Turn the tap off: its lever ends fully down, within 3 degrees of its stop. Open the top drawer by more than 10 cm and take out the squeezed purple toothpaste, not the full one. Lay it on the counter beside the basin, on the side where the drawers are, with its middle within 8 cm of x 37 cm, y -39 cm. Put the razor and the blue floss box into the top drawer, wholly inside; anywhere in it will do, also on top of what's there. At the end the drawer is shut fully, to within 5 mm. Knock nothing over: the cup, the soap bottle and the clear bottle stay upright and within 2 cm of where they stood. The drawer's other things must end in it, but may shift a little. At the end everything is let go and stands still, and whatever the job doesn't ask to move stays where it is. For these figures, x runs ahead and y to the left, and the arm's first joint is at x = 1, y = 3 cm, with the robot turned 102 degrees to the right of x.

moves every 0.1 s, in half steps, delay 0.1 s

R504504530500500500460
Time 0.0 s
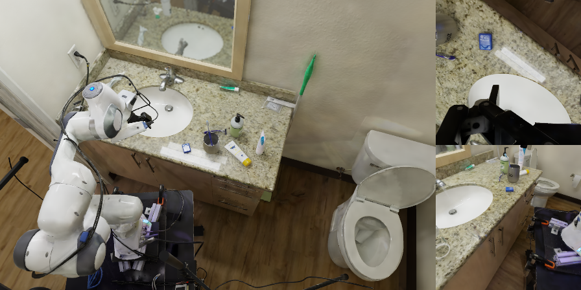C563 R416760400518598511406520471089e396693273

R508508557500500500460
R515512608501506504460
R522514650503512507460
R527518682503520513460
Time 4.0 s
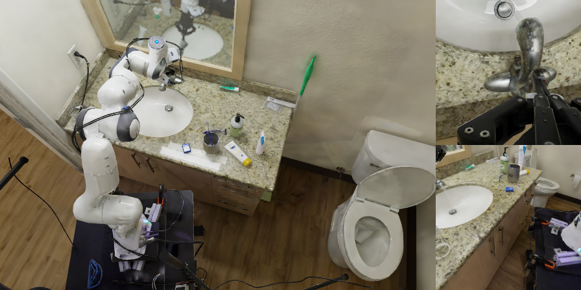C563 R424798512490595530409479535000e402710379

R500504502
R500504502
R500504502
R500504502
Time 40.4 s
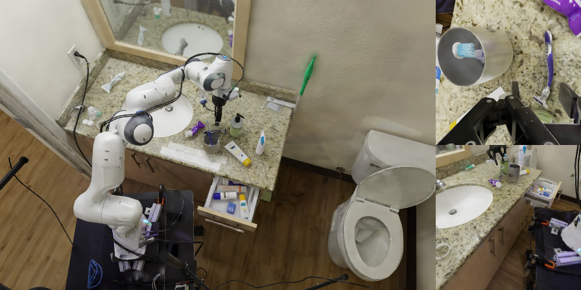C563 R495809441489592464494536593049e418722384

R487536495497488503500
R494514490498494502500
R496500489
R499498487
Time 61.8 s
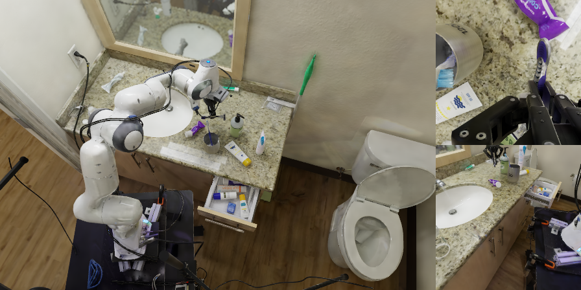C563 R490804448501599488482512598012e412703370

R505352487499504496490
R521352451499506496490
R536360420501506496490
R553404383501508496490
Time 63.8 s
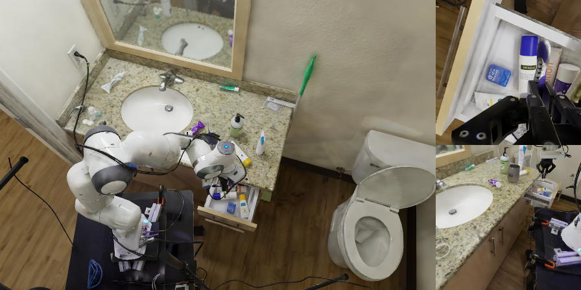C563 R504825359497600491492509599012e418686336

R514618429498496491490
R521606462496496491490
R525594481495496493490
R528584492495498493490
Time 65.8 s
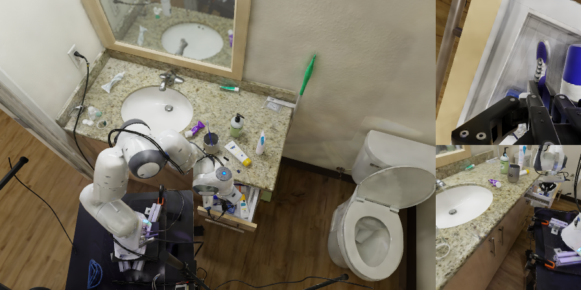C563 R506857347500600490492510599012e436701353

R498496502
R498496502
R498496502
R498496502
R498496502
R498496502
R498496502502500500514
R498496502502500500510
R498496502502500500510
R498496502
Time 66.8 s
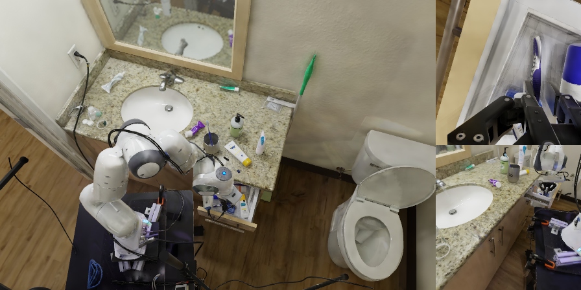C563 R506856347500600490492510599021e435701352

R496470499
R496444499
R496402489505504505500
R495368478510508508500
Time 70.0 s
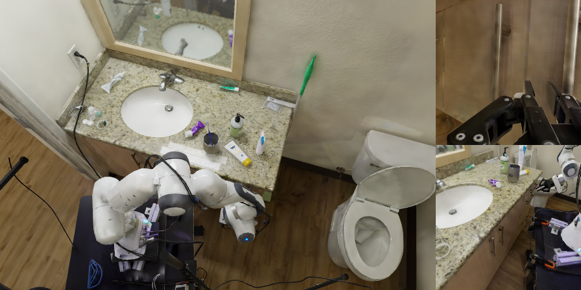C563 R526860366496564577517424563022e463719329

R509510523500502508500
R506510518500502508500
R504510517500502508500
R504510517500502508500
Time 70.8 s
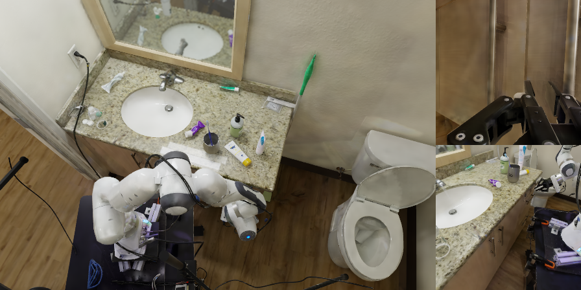C563 R528861368496563577518424563022e464721330

R498502508
R497498503
R498496502
R498496500
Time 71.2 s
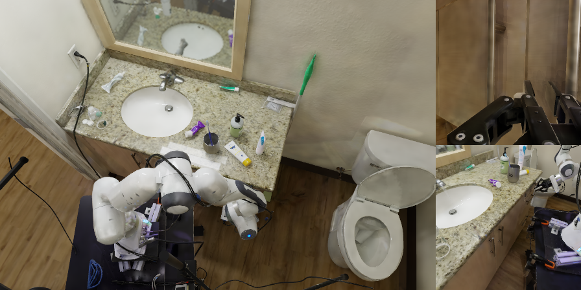C563 R528862369495563577519425563022e464722331

R498496500
R498496500
R498496500
R498496500
R498496500
R498496500
R498496500
R491494477
R484492453
R473482418
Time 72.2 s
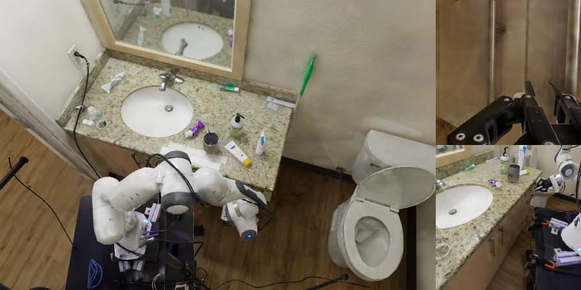C563 R527861369494563578519424562022e464721331

R462476385
R455466371
R449460372
R449462396495502497500
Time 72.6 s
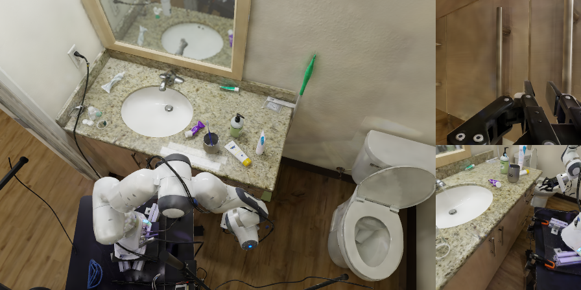C563 R526856357494561579520423561022e463719327

R454466422495500497500
R458484450493498496500
R465498465493498496500
R469510475493498496500
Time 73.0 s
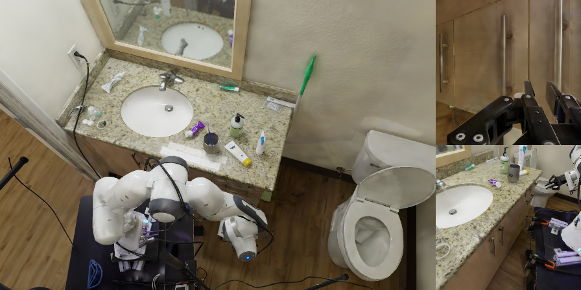C563 R524849348495561579521423560022e460714323

R471516475493498496500
R471520475493498496500
R473520473493498496500
R479518475493500496500
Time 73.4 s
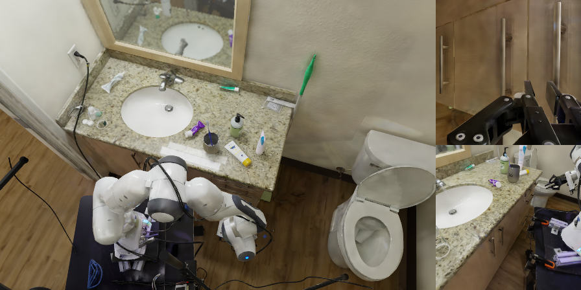C563 R522849348494561579520423561022e459713322

R488512479495500497500
R497504487
R501500494
R504498499
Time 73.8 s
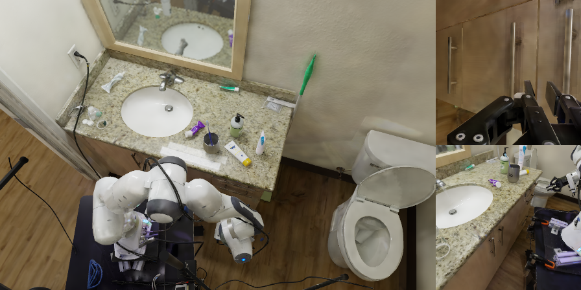C563 R520851345494563578519424563022e459712322

R503500503
R501502504
R501502504
R501504504
R502502502
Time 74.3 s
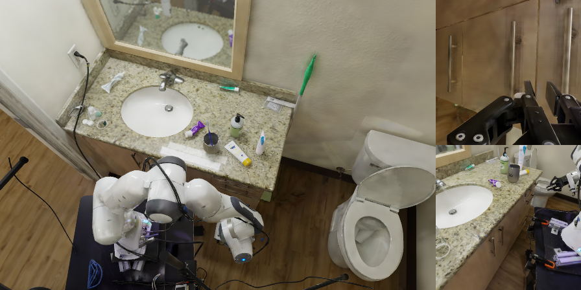C563 R520851345495563577519424563022e459712322

hold
hold
hold
hold
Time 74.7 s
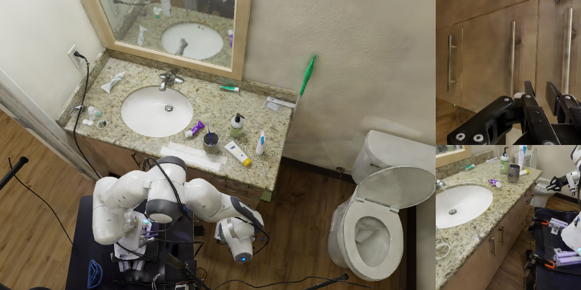C563 R520851345495563577519424563022e459712322

hold
hold
hold
hold
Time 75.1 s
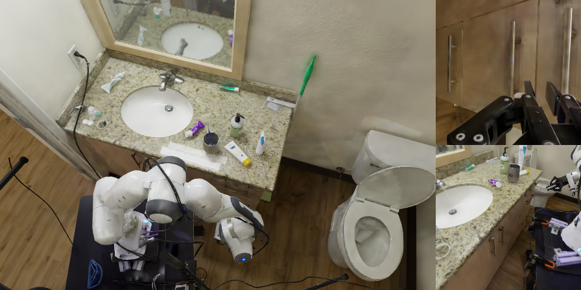C563 R520851345495563578519424563022e459712322

hold
hold
hold
hold
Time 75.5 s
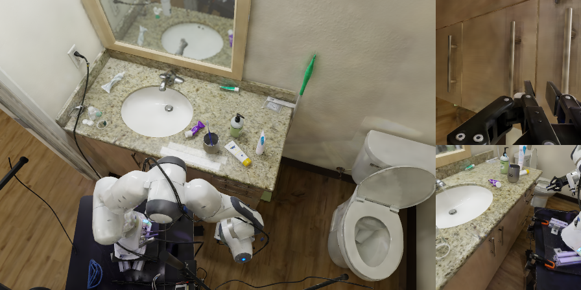C563 R520851345495563578519424563022e459712322

done
